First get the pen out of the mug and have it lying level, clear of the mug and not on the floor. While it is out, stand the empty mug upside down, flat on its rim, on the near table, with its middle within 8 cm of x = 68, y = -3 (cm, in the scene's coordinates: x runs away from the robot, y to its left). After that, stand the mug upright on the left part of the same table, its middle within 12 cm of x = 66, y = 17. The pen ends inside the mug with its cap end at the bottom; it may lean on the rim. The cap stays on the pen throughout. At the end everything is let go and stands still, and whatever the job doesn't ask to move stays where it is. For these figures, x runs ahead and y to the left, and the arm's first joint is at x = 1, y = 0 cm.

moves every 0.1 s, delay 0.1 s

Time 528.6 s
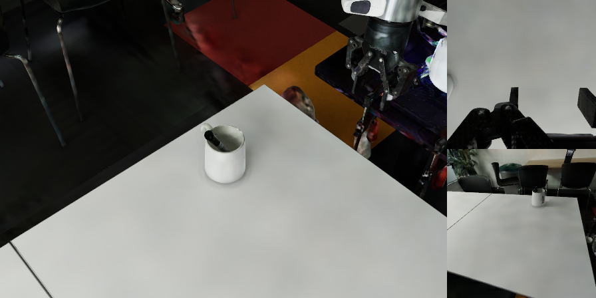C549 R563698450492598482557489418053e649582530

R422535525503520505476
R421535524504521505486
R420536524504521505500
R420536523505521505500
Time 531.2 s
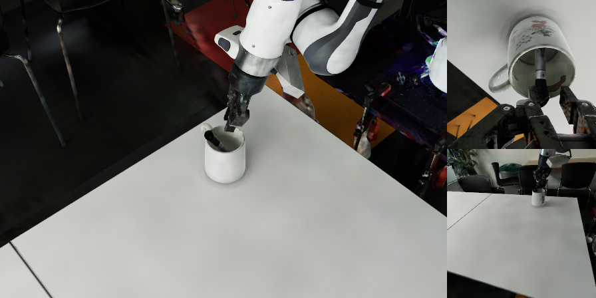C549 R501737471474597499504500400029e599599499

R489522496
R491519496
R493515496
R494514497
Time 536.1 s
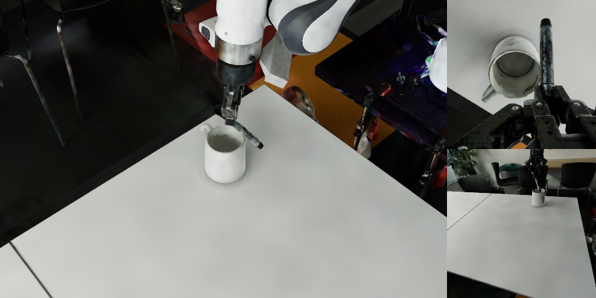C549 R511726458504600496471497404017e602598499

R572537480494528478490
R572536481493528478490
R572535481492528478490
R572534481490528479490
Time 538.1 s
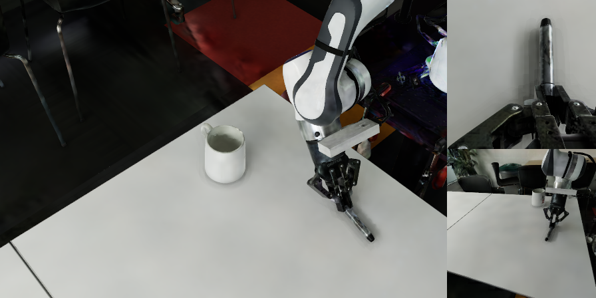C549 R567769439534577446415500447017e588612495

R496501500
R497501500
R498501500
hold
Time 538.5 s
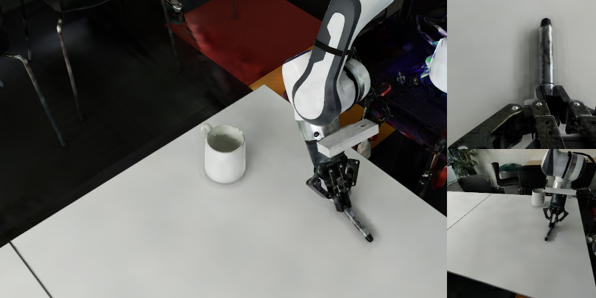C549 R566769439533577446415500447017e587612495

hold
hold
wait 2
R500499500501500500521
R500499500501500500521
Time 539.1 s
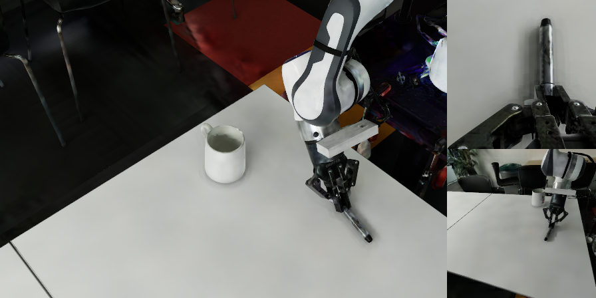C549 R566769439533578446415500448021e587612495

R500499500501500500521
R500499500500500500512
hold
hold
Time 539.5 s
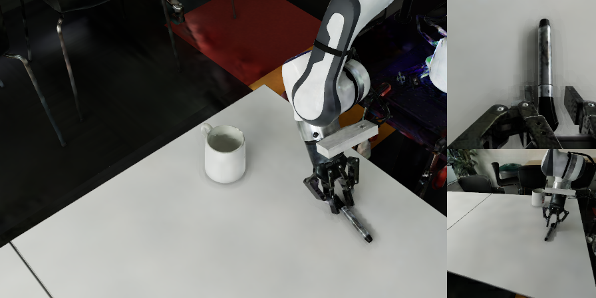C549 R566769439533578446415500448038e588611495

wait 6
R498484504
R495468507
R487454514
R483444521501499500500
R474442529
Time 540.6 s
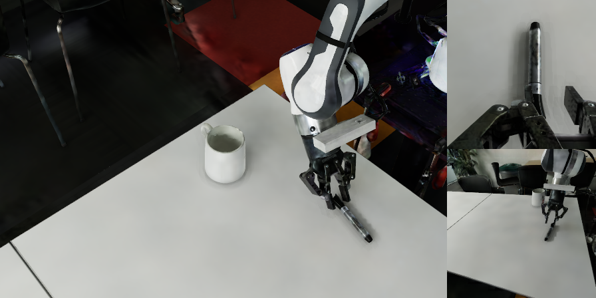C549 R561761440531579447415498448038e591607497

R468443535501498499500
R468452535502498498500
R470460533502498498500
R472467528501498498500
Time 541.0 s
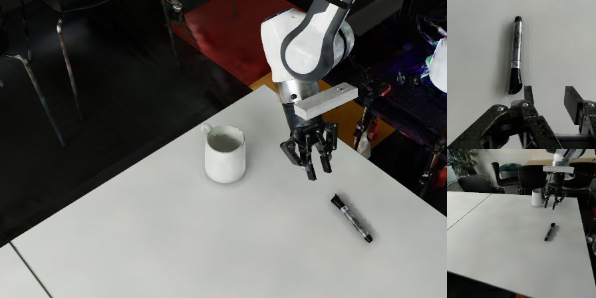C549 R549747450530581449415498447038e597600503

R482478519501498497500
R480483519501498497500
R476485521501498497500
R470483525501498498500
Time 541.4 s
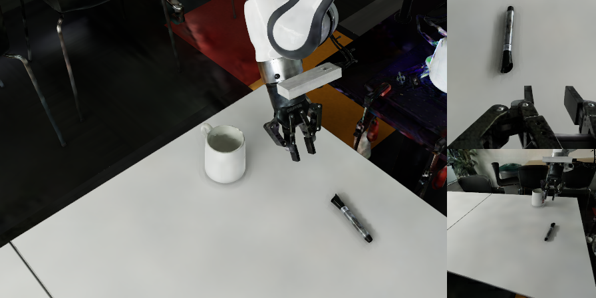C549 R541741455529581450415498447038e598598506

R476487521501498498500
R474490522501498498500
R473493523502498497500
R467495526502497497500
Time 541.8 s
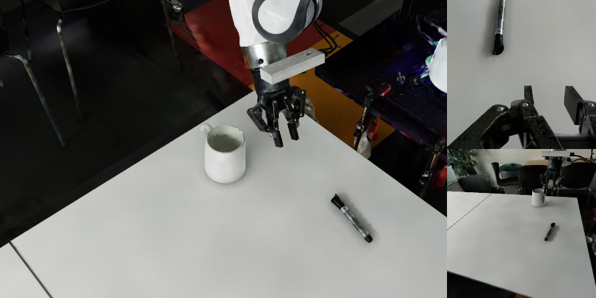C549 R530736462528583451415497447038e596599508

R474498521501497497500
R471500523501497497500
R469502524502497497500
R465501527502497497500
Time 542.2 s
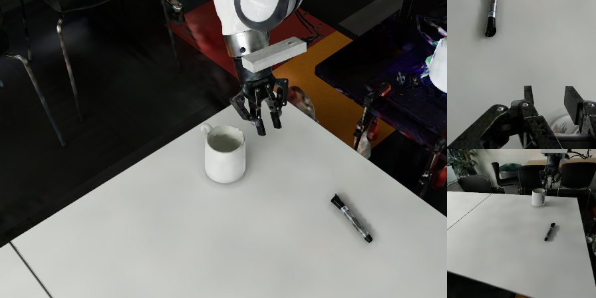C549 R522735468528583452416497446038e594601509

R472502522502498497500
R471505523502498497500
R469507524502497497500
R465509527503497497500
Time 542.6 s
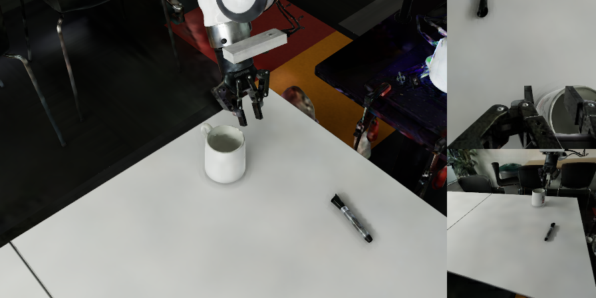C549 R512734474527584453416497446038e589605510

R473508522502497497500
R472513523502497497500
R470516524502497497500
R466519527503496497500
